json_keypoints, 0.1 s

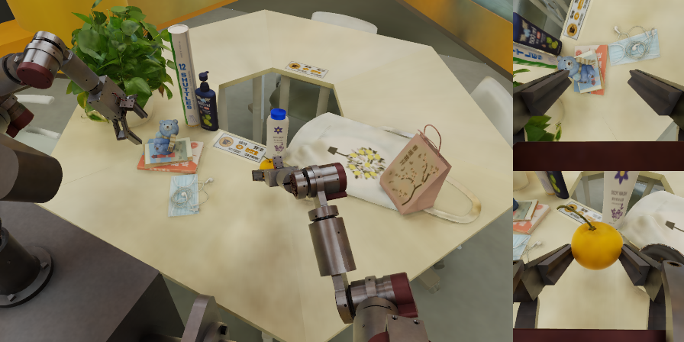R 590 -20 107, 60 44 -66, 59 -81 -1, 65. L 471 363 216, 37 -16 -91, -87 -41 -28, 82. Camera -93 -320 897, 61 32 -73, 46 -89 0
{"right": {"points": [518.0, -73.4, 186.5, 565.0, 14.6, 107.2, 615.1, -54.6, 106.3]}, "left": {"points": [426.4, 382.2, 325.5, 427.1, 341.4, 201.6, 515.6, 383.7, 230.3]}}

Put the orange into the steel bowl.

{"right": {"points": [549.9, -119.0, 195.5, 604.6, -46.7, 109.7, 639.2, -105.7, 109.3]}, "left": {"points": [426.7, 382.0, 325.3, 427.3, 341.1, 201.3, 515.9, 383.7, 230.1]}}
